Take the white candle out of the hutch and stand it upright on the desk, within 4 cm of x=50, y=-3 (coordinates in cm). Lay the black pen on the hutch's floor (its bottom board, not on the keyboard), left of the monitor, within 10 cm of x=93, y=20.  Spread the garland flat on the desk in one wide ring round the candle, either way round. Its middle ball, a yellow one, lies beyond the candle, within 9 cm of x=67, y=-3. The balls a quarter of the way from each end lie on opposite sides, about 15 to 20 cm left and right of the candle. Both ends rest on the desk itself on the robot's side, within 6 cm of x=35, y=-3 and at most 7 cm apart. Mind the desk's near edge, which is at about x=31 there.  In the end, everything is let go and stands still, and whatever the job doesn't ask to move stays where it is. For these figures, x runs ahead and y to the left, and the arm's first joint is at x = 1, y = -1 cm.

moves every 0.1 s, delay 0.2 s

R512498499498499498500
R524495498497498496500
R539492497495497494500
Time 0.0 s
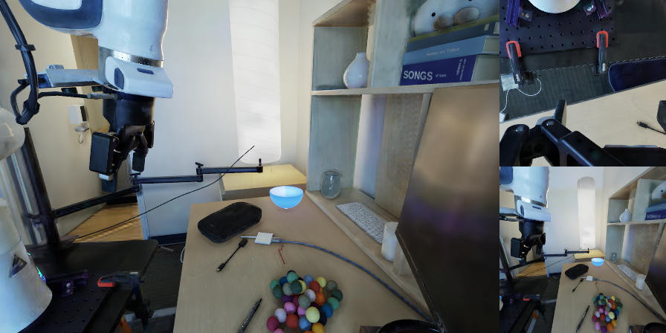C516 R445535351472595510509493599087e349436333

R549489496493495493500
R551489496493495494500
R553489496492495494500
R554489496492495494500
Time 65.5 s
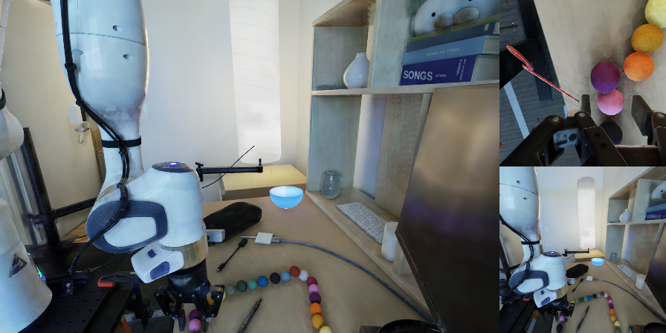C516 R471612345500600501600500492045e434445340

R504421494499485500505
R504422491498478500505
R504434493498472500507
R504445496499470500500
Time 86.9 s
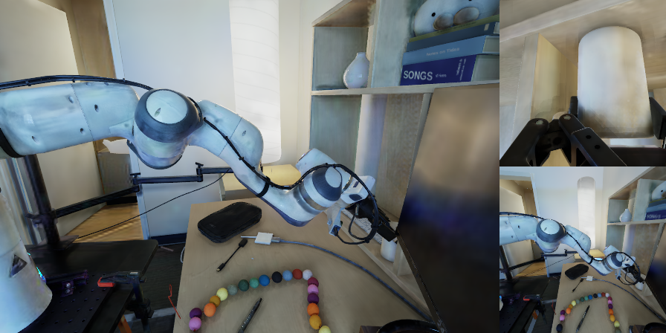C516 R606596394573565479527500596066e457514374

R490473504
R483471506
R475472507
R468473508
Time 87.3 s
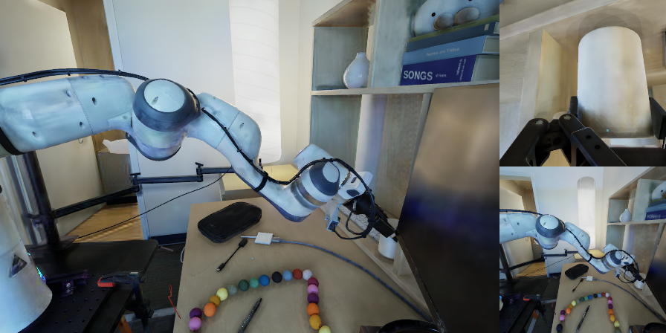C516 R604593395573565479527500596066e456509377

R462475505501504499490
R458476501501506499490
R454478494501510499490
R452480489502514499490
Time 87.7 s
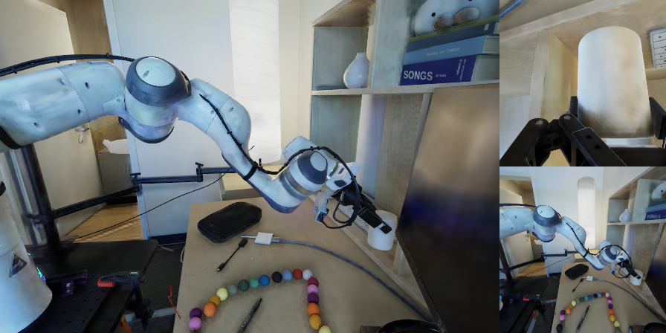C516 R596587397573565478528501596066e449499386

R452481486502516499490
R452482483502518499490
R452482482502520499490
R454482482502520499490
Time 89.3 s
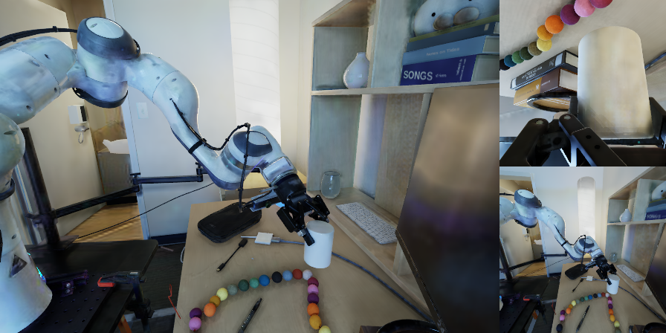C516 R543581370541565436583503556066e417477405

R478490472502519496490
R478490472501519496490
R479491472501519496490
R479491473501520496490
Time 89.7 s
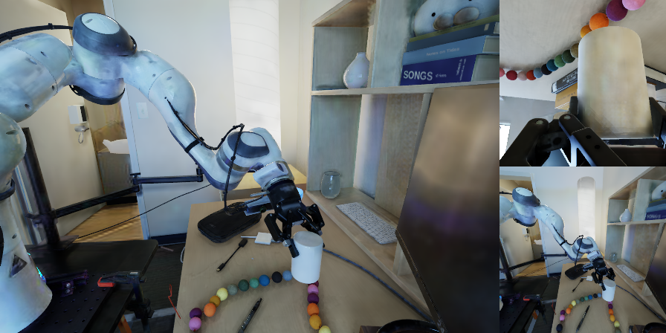C516 R533582359528565429592504539066e416476405

R479491472501520496490
R481491473501519496490
R482493472502519496490
R482495472502520495490
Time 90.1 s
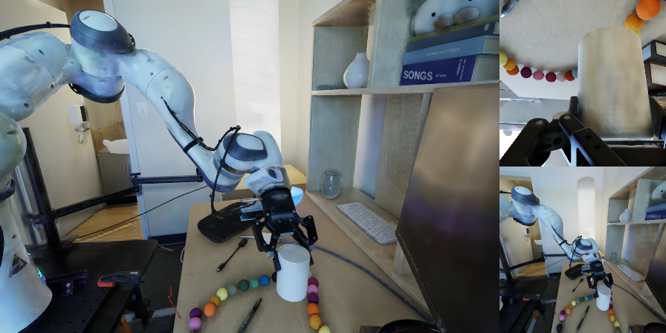C516 R522583348514564424598504521066e415474404

R483496472502520495490
R487503475502518495490
R491510479501516496490
R497517486501512496490
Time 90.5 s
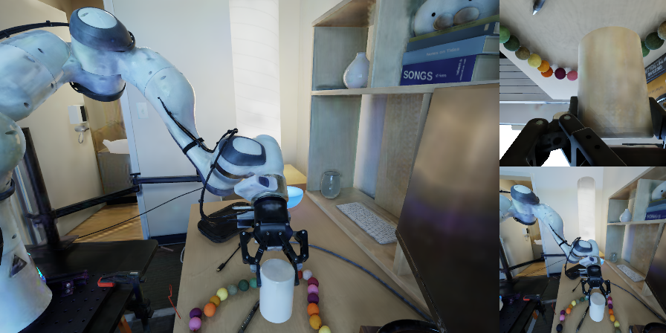C516 R513584337500564423600504503066e417474403

R503522493501509496490
R510515499500506496490
R516515501499503495490
R520514503499502495490
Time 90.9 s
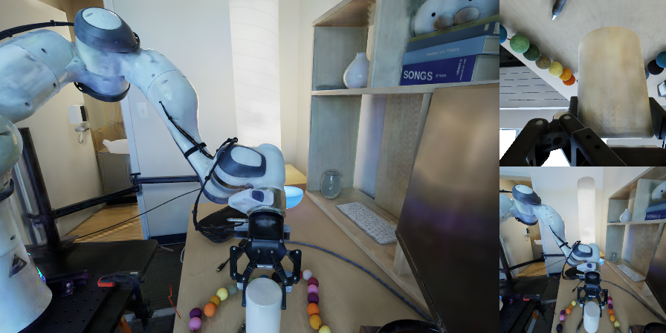C516 R506590331490565424600504491066e420474402

R522515504499501494490
R525513503499501494490
R527512503499500494490
R528511503499500494490
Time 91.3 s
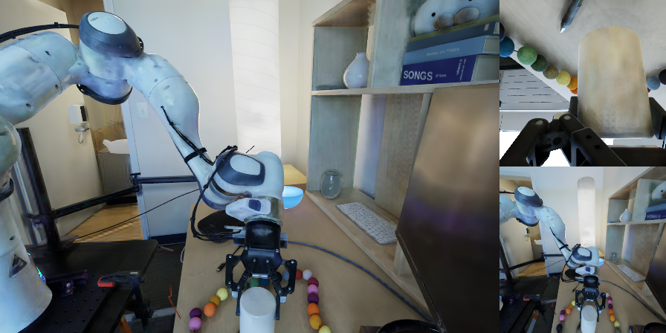C516 R503594331488565425599505489066e421476402

R528510503499500494490
R528510503499500494490
R528511504499500494490
R528511504500500495490
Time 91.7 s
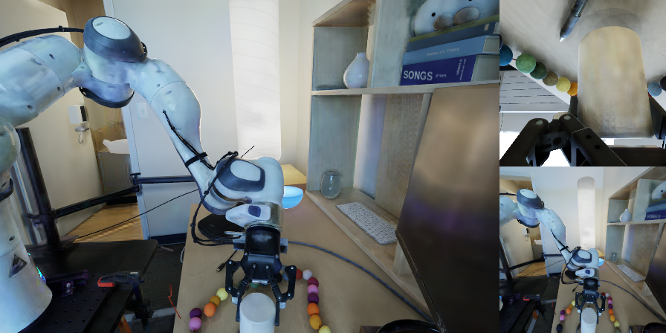C516 R503597331488564425599505488066e423478402

R527508504500500495490
R527505503500500494490
R527503503499499494490
R527502504499499494490
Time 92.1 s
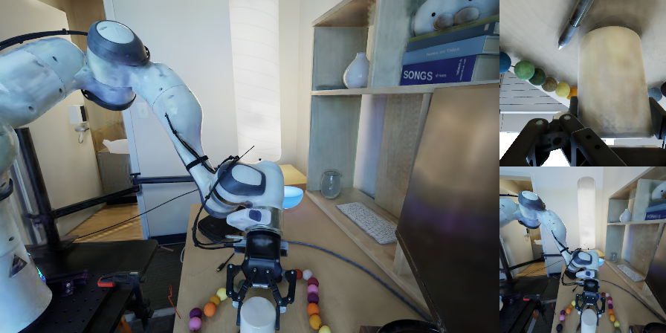C516 R503600331488564425599505488066e424480402

R526502504499499495490
R526501504499500495490
R523501503500500495490
R518501503500499497490
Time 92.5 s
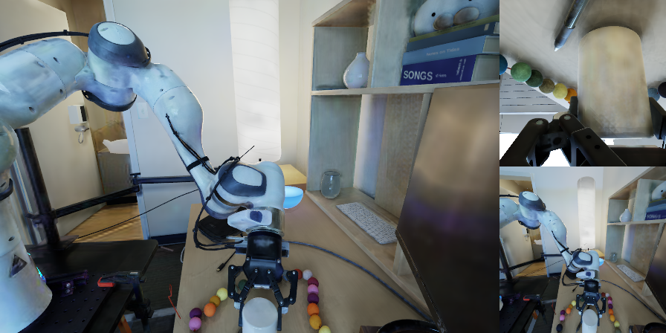C516 R505600331489565424599503488066e424481402

R511500502
R505499502
R501499501
R499498501
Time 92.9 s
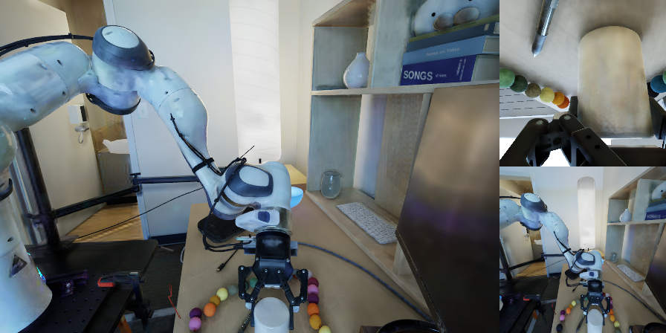C516 R510601332491565425599500488066e426483402

R498498500
R498498500
R498498500
R498499500
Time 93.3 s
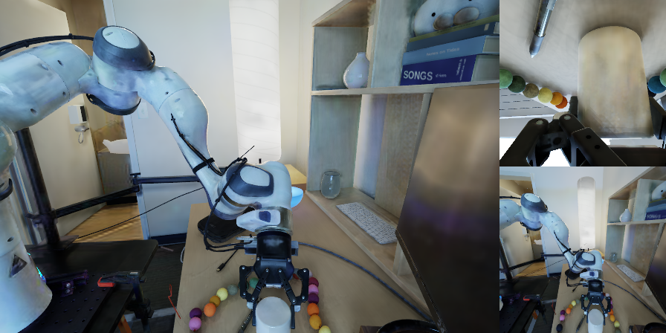C516 R511601332491565424599500489066e426483402

R498499500
R498499500
R498499500
R498499500
R498499500
R498499500
R498499500
R498499500
R498499500
R497499499
R496499497
R496499496
R497500495
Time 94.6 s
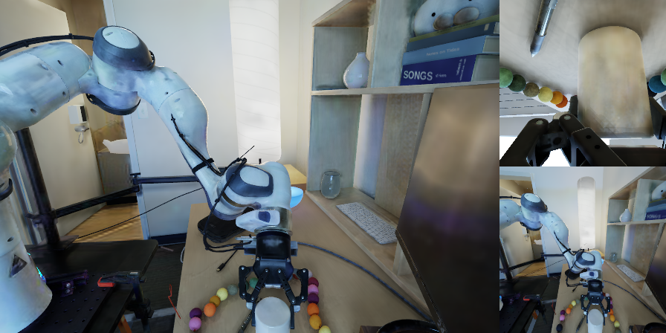C516 R510601332491564424599500489066e426483402

R498500496
R499500498
hold
hold
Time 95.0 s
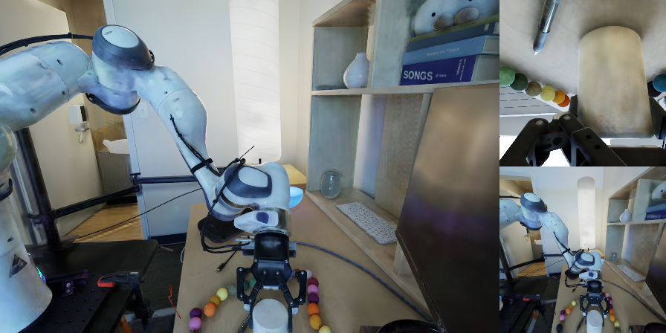C516 R509601331491564424599500489066e426482402

R501500499500500499522
R501500499500500499522
R501500499500500499522
R501500500500500500516
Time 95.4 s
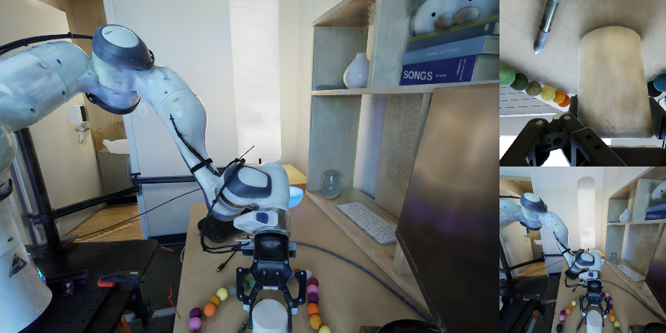C516 R509601330491564424599500489069e426482402

R501500500500500500507
hold
hold
hold
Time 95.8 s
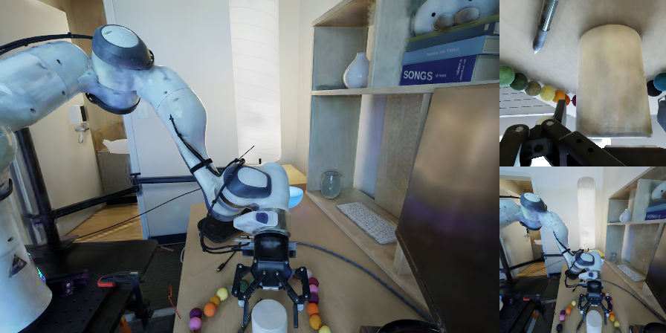C516 R509600330491564424599500489088e426482402

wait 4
R502497512
R503494523
R504490535
R503487543500502500500
R498488545502508500487
R494491543503513500487
R493496531504513500490
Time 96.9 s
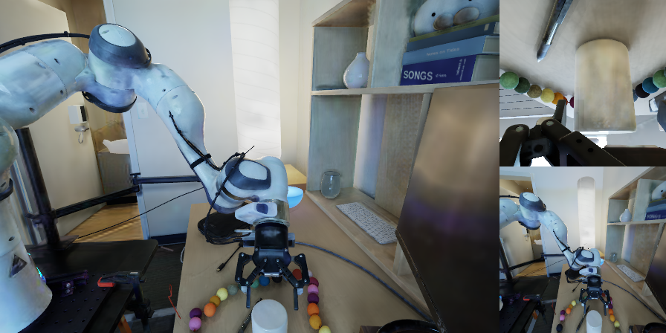C516 R511598339493565424599499490086e423481403

R490502528506516500484
R487507525507518501485
R487509522507518501485
R488509521507517501477
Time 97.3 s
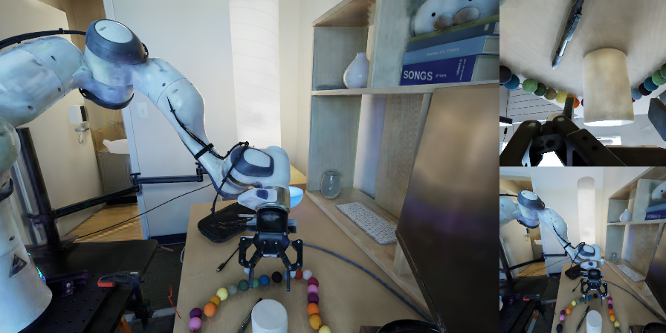C516 R509595349487567427598497480072e422479403

R489509519507516501486
R489508519506514501487
R489508519506513501500
R490507518505511501500
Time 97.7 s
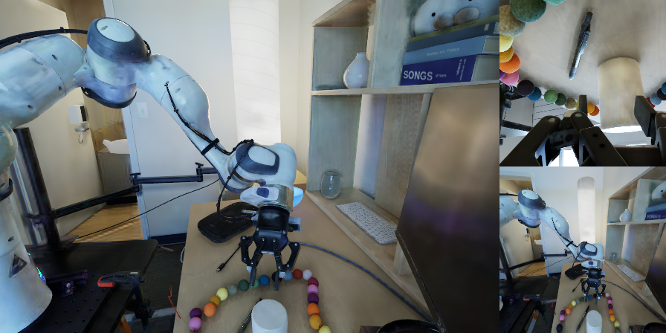C516 R507596352479570432594497467048e425479401

R489507517505511502494
R489507517505511502494
R490507516505511502495
R492506514505508502500
